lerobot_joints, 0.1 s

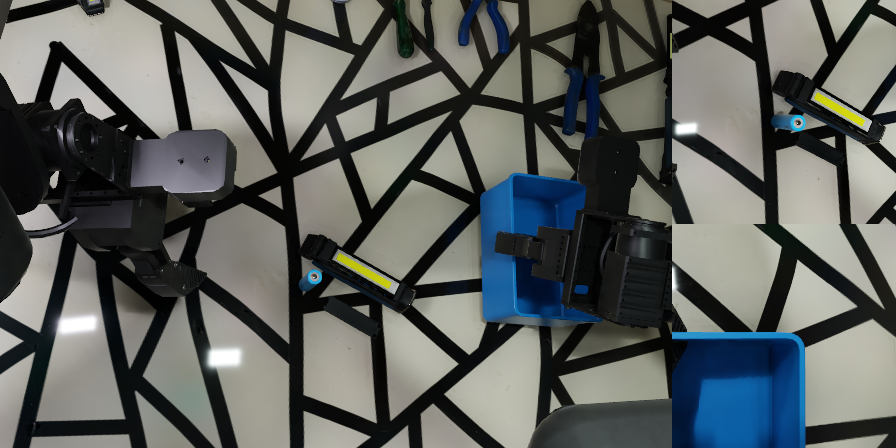R joints -31 -72 61 -142 -124 11 -75, 307 -199 93, 30 3 -95, -9 -99 -6, 3. L joints -118 83 -126 -138 36 38 -53, 297 192 171, -3 -42 -90, -100 9 0, 70. Camera 150 204 853, 23 -22 -95, -5 -97 22
{"right_j1.pos": -31.4, "right_j2.pos": -71.8, "right_j3.pos": 60.8, "right_j4.pos": -142.2, "right_j5.pos": -123.8, "right_j6.pos": 10.9, "right_j7.pos": -74.6, "right_grip.pos": 3, "left_j1.pos": -118.5, "left_j2.pos": 83.2, "left_j3.pos": -126.2, "left_j4.pos": -137.8, "left_j5.pos": 36.4, "left_j6.pos": 37.6, "left_j7.pos": -53.2, "left_grip.pos": 65}

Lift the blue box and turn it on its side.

{"right_j1.pos": -31.4, "right_j2.pos": -83.0, "right_j3.pos": 56.9, "right_j4.pos": -144.0, "right_j5.pos": -129.9, "right_j6.pos": 11.6, "right_j7.pos": -59.2, "right_grip.pos": 0, "left_j1.pos": -118.5, "left_j2.pos": 83.2, "left_j3.pos": -126.2, "left_j4.pos": -137.8, "left_j5.pos": 36.4, "left_j6.pos": 37.6, "left_j7.pos": -53.2, "left_grip.pos": 65}
